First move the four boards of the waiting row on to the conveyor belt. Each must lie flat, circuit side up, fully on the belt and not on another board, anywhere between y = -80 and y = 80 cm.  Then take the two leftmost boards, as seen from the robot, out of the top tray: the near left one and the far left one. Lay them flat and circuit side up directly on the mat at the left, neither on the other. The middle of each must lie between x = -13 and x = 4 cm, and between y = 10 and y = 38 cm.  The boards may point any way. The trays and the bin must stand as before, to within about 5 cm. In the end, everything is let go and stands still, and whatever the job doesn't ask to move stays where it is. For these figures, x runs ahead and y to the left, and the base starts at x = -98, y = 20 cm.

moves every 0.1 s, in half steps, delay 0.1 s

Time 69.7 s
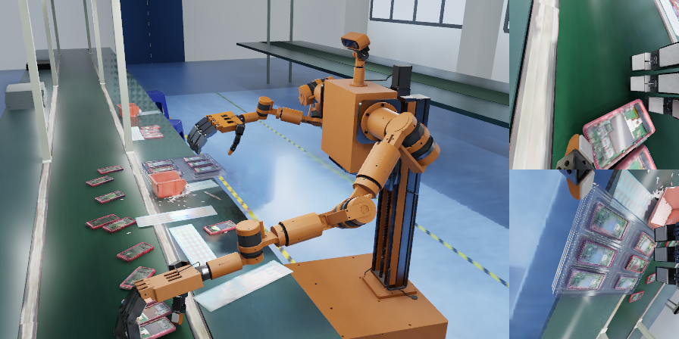C520 R457689830494598521597511477114e583660866 L441717519526596493467502406087e566656566 E500528

hold
hold
hold
hold
L500498500500500502529
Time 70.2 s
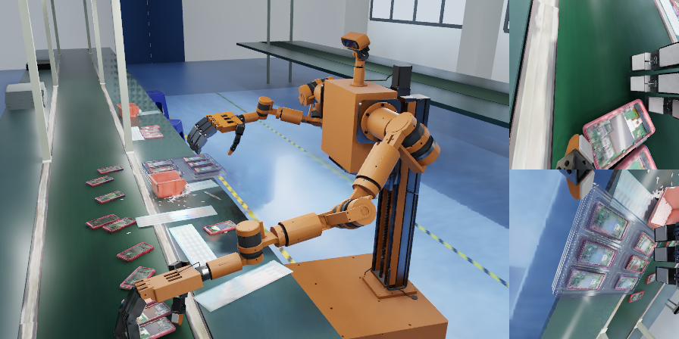C520 R457689830494598521597511477114e583660866 L441717519526596493467502406087e566656567 E500528

L500498500500500502529
L501482504500500500508
L503464505
L510458525
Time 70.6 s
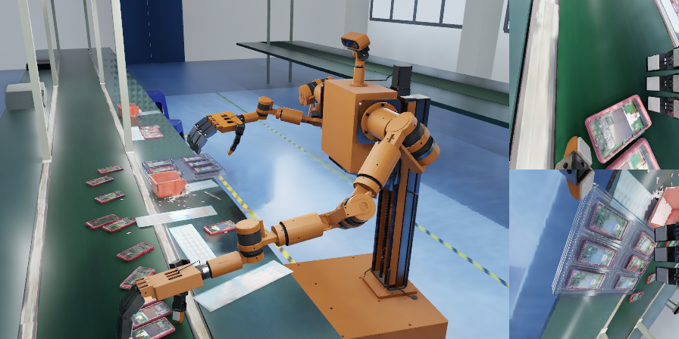C520 R457689830494598521597511477114e583660866 L441715520526596493466502406114e568654563 E500528

L515468559
L525484603502504500500
L527486626
L530488631502502500500
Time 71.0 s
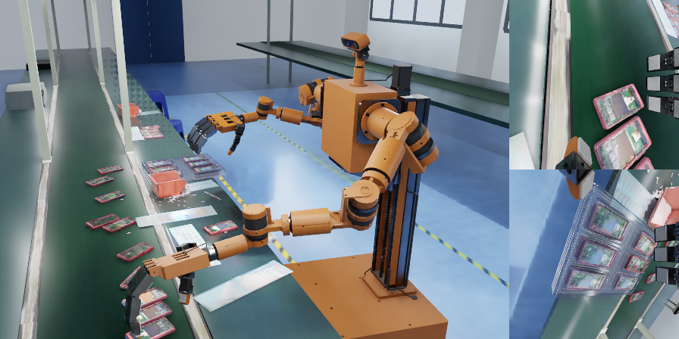C520 R456689830494598521597511477114e583660866 L445709535526596492466501406114e575649553 E500528

L530488631502504500500
L529486633
L528484632501504502500
L528484630
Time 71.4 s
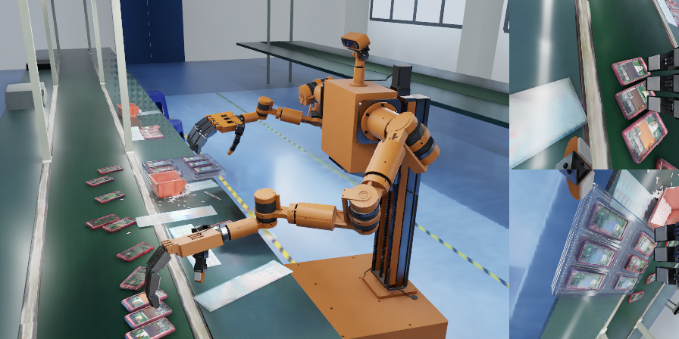C520 R456689830494598521597511478114e583660866 L453708562526596492464502407114e577653554 E500528

L527482632501504502500
L528482630
L527482632500504502500
L525480632
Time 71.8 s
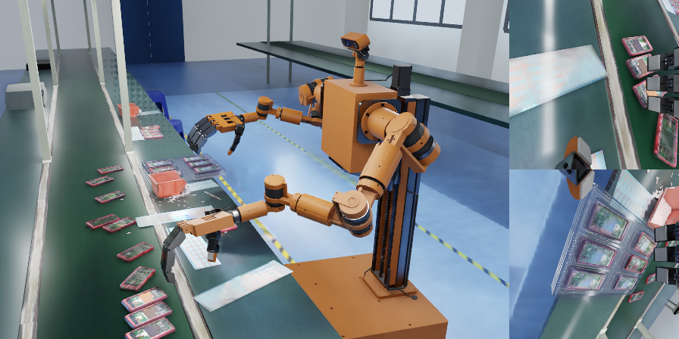C520 R456689830494598521597511478114e583660866 L460707590527596491462502408114e575659562 E500528

L525480632501504502500
L527480632
L527480634503504503500
L527480634
